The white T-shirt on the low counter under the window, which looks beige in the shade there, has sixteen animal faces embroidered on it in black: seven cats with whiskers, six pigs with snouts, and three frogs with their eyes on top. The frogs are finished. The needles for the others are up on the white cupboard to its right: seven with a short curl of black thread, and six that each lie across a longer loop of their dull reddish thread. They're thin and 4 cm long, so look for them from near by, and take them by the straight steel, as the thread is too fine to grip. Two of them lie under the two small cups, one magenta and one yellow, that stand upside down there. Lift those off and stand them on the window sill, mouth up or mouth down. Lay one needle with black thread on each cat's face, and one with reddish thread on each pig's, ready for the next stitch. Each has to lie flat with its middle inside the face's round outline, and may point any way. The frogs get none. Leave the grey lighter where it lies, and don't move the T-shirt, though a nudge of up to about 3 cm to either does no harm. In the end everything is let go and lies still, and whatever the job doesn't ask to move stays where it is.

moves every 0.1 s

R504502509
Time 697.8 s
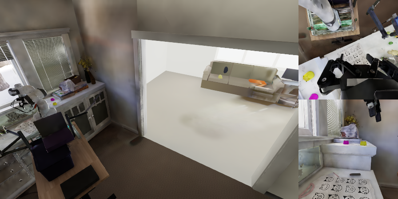C532 R083785646513597479418499442089e175705598

R509503518501499501500
R519507537504498503500
R528510555506497504500
R537513571508495506500
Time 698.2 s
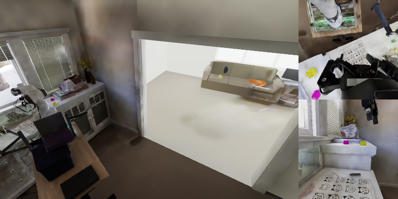C532 R086787656511598483419499441089e175705599

R544515580510494508500
R547515584512492510495
R549515584514491510495
R549515583515491511494
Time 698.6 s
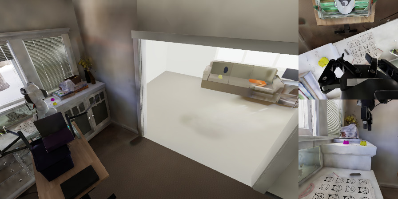C532 R098792682502600494423498436083e177705599

R548515583515491511500
R547515581514491510500
R546515580513491509500
R540514572510493506500
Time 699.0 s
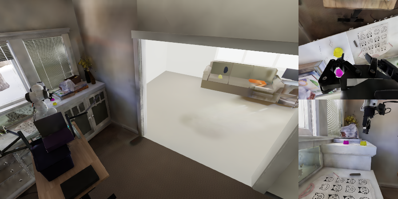C532 R110796706489599507428497431083e178705601

R534513564508494504500
R525511550506495501500
R518507540504496500500
R512503529503497499500
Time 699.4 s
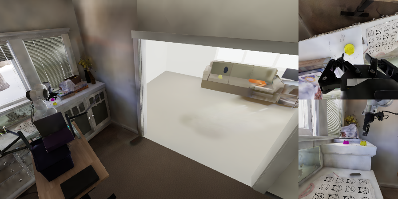C532 R117799719485598512430498428083e176704606

R509501522502497499500
R506499516
R505498512
R504498510
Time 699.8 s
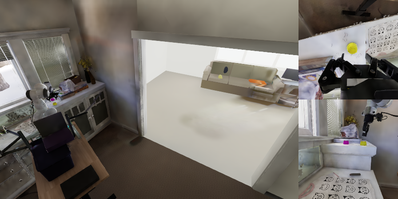C532 R118800722485598513431499427083e175703608

R504498508
R504498508
R503499507
R503500505
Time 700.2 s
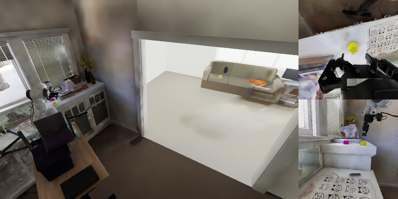C532 R118799723485598514432500427083e175703609

R502500503
hold
hold
hold
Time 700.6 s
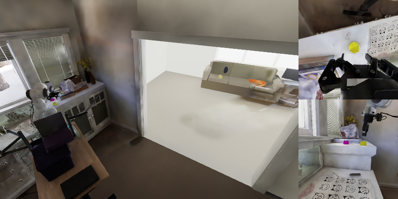C532 R119800724486598513432500427083e174703610

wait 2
R499508498
R498515498
R497528497
R496540497
R497541496
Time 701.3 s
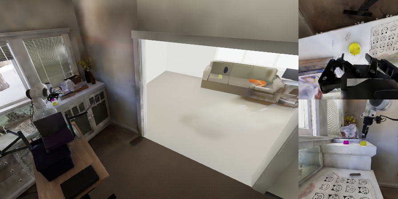C532 R119806725486598514432501427083e172702612

R497538496
R497528496
R497521497
R496514496
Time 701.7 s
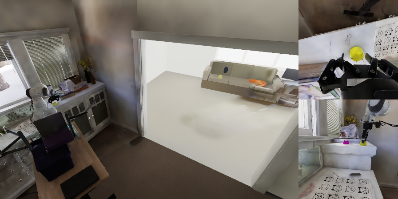C532 R119814725488598514432502427083e169702616

R496510496
R495507496500501503495
R494506495500501503495
R494504495499501503485
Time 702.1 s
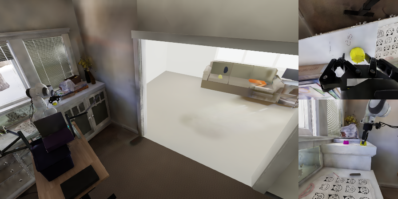C532 R119816725488598514432502427076e169702616

R494503495499500503488
R494502495499500502460
R495501495499500502460
R495501495499500502460
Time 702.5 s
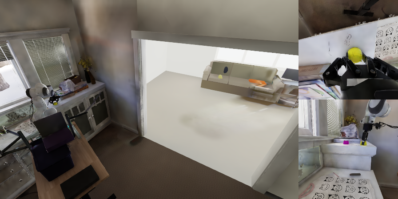C532 R119816725487598514432501427055e169702617

R497501496500500502460
R498501497500500501460
R498501497500500501460
R498496497
R498492497
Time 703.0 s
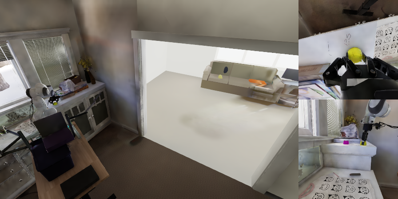C532 R118816724486598514432501427055e169702616

R499481497
R500470497
R501464497
R501461496
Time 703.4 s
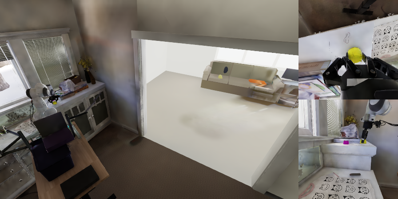C532 R118812724485598514432500427055e171702615

R502466496
R502473497
R502482497
R502489497498501497490
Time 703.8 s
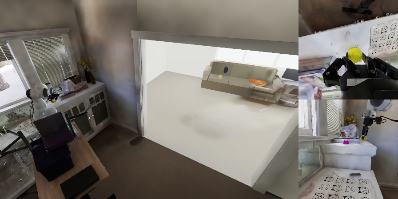C532 R117805724483597515432499426055e173703611

R502493497498501497490
R502493497498501497490
R502493498498501497490
R502493498499501497490
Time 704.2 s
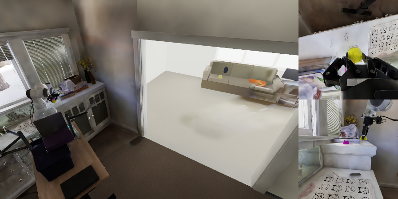C532 R117805724483598514433499426055e174703611

R502494499
R503495500
R505498500
R505499501
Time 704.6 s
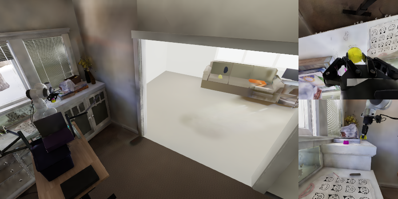C532 R117803723485598513432500427055e173703611

R504500501
hold
hold
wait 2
R491497496
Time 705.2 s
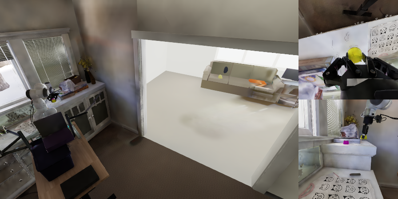C532 R118803724486598514432501427055e173703610

R483493493
R467485487500498500490
R454478483
R437472477499496501490
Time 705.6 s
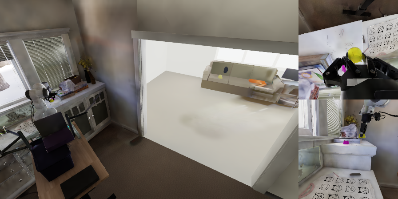C532 R112800721487598514433501426055e173703609

R425470473499495501490
R416474470499494502490
R411479468498493502490
R409486468497493502490
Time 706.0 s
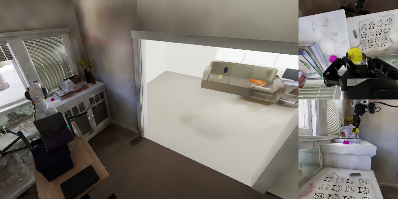C532 R087790710486598515438503422055e171702609

R408491470497493502490
R407495472497493502490
R406496473496494501490
R405497473496494501490
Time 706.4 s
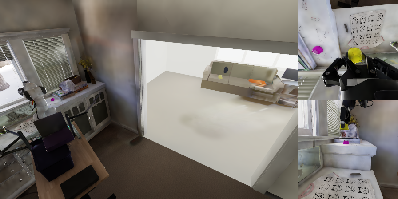C532 R066787700485598515443504418055e165702613

R404496473496494501490
R402497474496495501490
R402498475496496501490
R401500477496498500490
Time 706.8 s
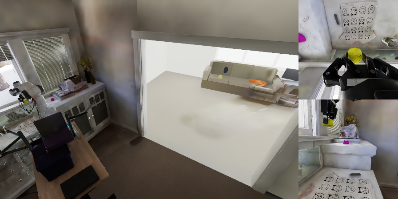C532 R037784688483598513448502414055e151702621

R400503480496499500490
R399506484
R398509486
R403511489
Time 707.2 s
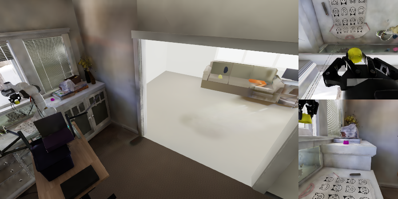C532 R011784680482598511449501414055e135707629

R408512490
R423519494
R435524496
R453529498
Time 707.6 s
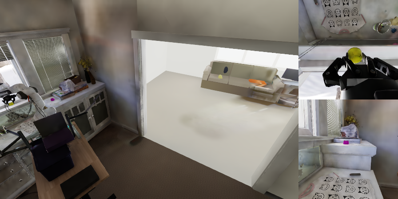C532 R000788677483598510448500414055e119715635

R467531499
R478527499
R484522499
R487516499
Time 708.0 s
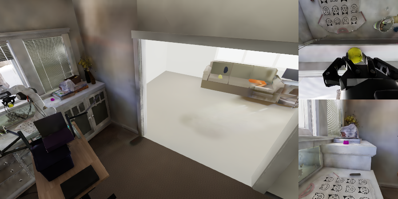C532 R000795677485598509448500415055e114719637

R488513498
R488510498
R487509498
R487508498
R487508498
R487508498
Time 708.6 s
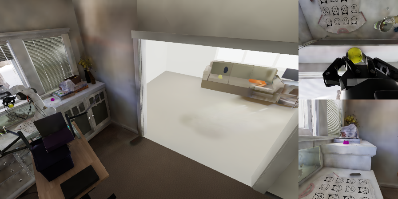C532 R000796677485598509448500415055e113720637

R487508498
R489507499
R493505500
R496503501
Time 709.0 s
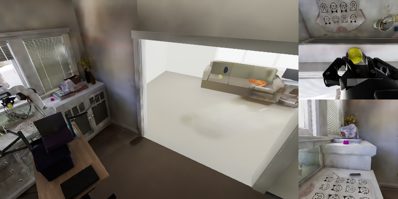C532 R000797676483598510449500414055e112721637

R498503502
R499503502
R499503501
R500503501
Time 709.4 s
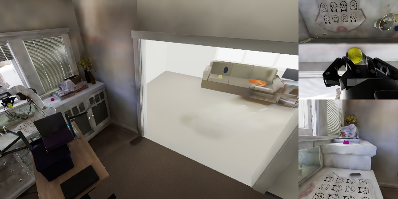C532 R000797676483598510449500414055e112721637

R500503501
R500503501
R500503500
R500503500
R501503500
R501503500
R501503500
R501502500500500500523
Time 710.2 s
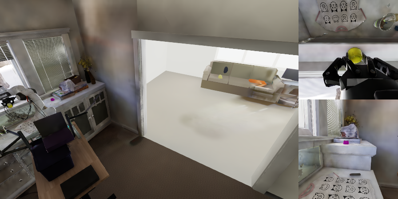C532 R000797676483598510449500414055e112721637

R501502500500500500523
R501502500500500500523
R501499499500500500515
R502493498500500500506
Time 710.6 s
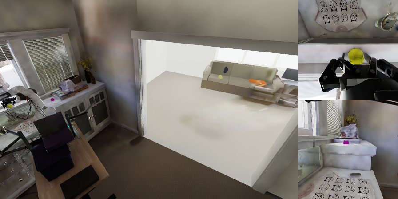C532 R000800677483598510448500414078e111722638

R502490497
R503481497
R504472497
R512461495
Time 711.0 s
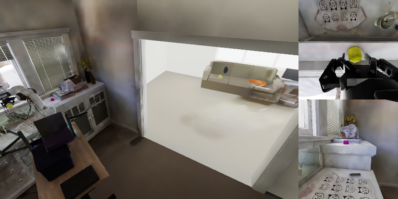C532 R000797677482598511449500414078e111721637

R520454493
R537461489
R551470486
R573485483498499498500
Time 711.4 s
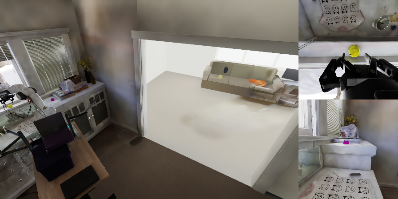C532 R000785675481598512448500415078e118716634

R591496481498499497500
R603503489
R608507497
R604510517500500500500
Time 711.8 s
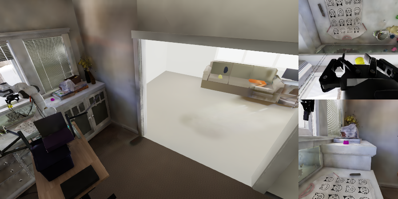C532 R014784675484598511448501415078e136706627

R598513534500502501500
R587515549500506501500
R577516557499509501500
R568516560499512501500
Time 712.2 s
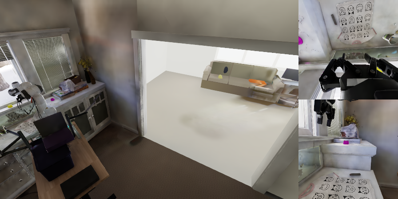C532 R038787692486598513441502419078e149703623

R562516561499514502500
R560515562499515502500
R559514562499516501500
R558513562499517501500
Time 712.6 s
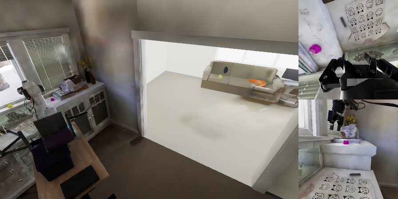C532 R056791713487598515427501431078e151702625

R556513564500517501500
R555515566500517501500
R554517568500518500500
R552516568500516500500
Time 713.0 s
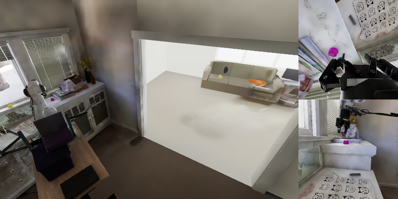C532 R074795733489598517416500446078e151703629

R548515568500515500500
R539512560499512500500
R532511552499509500500
R521508539499505500500
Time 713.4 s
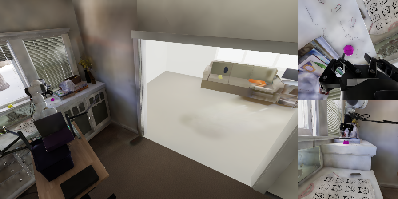C532 R086798749492598519410501457078e149705636

R513506530499503501500
R506504520
R503502515
R501502510
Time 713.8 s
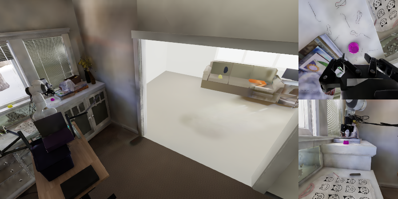C532 R090799756493598519408501460078e147706640

R500501507
R499501505
R499501504
R499501503
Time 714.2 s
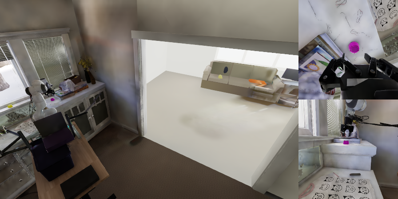C532 R090799757493598519408501460078e147706640

R499502503
R500502503
R500501502
hold
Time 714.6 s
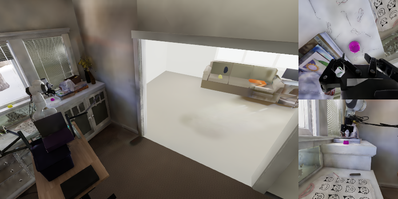C532 R090800758492598518409500459078e147706641

hold
R498499498
R499499497
R500500498
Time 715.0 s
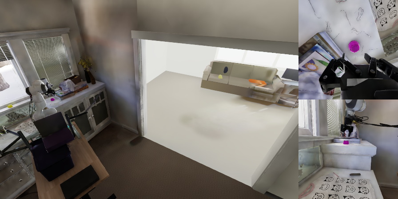C532 R090800758492598518409500459078e147707641

R501500498
R501500498
R501500498
R501500498
hold
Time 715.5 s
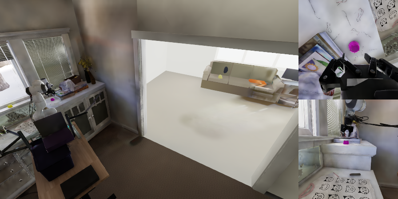C532 R090800758492598518409500459078e147707642

hold
R499507498
R498515497
R497529496
R496541496
R496542499
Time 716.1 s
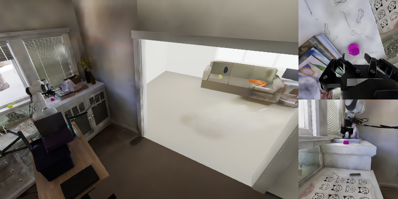C532 R090806756493598516409500459078e145707643

R497539501
R498530502
R498522502503501501500
R499514502503501501500
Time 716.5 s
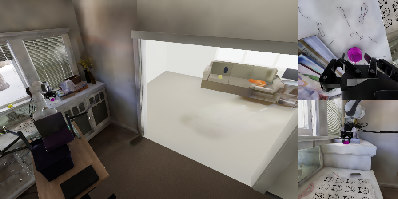C532 R089815756493599516409500459078e143709646

R499510502503501501500
R498507501503501501500
R498506501503501501500
R498504501503501501488
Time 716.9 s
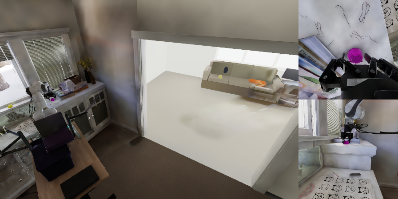C532 R089817756493599516409500459076e143709646

R499503502503501501488
R499502502503501501460
R499502502503501501460
R499502502503501501460
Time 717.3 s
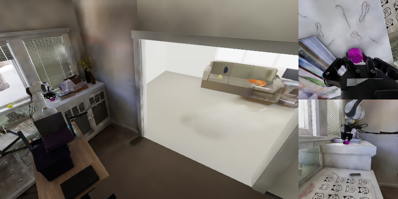C532 R089817756493599516409500459056e143709646

R499502502503501501460
R499502502503501501460
R499502501502501501460
R500498499
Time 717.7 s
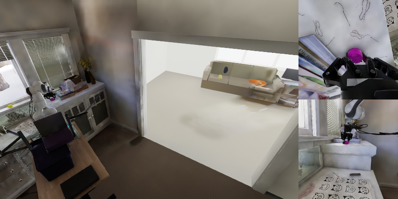C532 R089817757492598518409500459056e143709646

R501493498
R501483497
R501472497
R501465497
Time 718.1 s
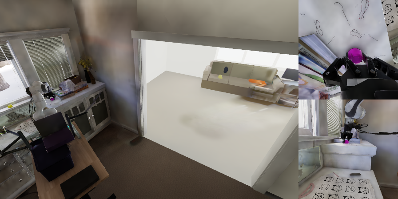C532 R088814757491598519409500460056e144708645

R502462496
R502467495
R503474496
R503483496
